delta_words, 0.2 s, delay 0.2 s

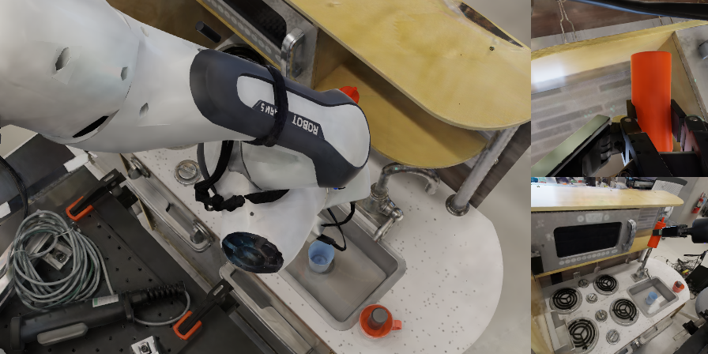R 105 822 498, 34 47 81, -81 -29 51, 33. Camera 1155, 0 90 43, 100 0 0

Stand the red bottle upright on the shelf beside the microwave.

R right 8 down 8 away 5 tipnear 3 ccw 3 tipright 16 close 32
